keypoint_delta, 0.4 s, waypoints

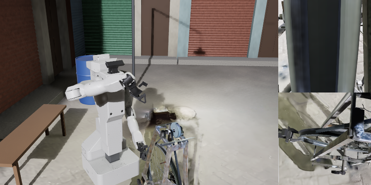R 18 677 1690, 49 83 27, 48 0 -88, 89. L 87 1361 1908, 35 7 -94, -94 1 -35, 40. Base. Head 0 41. Camera 1840, 0 34 94, 100 0 0

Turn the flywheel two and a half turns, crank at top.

R501500499496499506501501498 L504422489506542510493542505 B500500500
